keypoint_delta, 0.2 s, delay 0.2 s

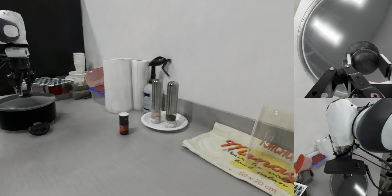R -563 253 830, 0 100 -1, 25 1 97, 47. Camera 399, 1 31 95, 100 -2 0

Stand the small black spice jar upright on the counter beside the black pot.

R500490498492500473506500531
